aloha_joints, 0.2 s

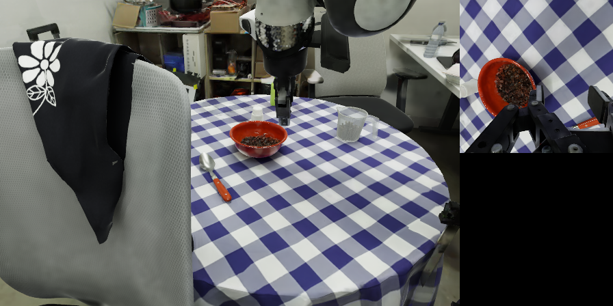R joints -6 26 -6 -126 -43 152 14, 540 -150 202, 2 -36 -93, -23 90 -36, 51. Camera 386 416 462, 38 -76 -53, -90 -44 -1
[-0.106, 0.460, -0.097, -2.203, -0.743, 2.648, 0.243, 0.59]

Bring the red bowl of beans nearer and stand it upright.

[-0.084, 0.596, -0.143, -2.087, -0.805, 2.703, 0.303, 0.59]
